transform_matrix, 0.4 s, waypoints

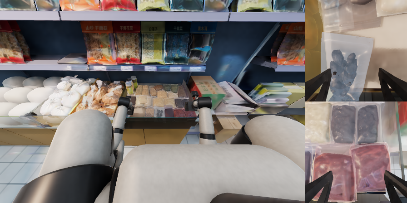R 512 -243 124, 58 -1 -81, -1 -100 0, 75. L 512 273 63, 41 11 -91, -6 -99 -15, 71. Base. Camera 65 61 647, 70 0 -72, 0 -100 0
right matrix: 0.814 -0.008 0.580 0.512 -0.006 -1.000 -0.006 -0.243 0.580 0.001 -0.814 0.124; gripper: 0.075
left matrix: 0.911 -0.065 0.408 0.512 -0.118 -0.987 0.107 0.273 0.396 -0.145 -0.907 0.063; gripper: 0.071
base: 0.000 0.000 0.000

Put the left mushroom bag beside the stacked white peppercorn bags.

left matrix: 0.915 -0.066 0.398 0.511 -0.120 -0.987 0.111 0.291 0.386 -0.149 -0.911 0.057; gripper: 0.072
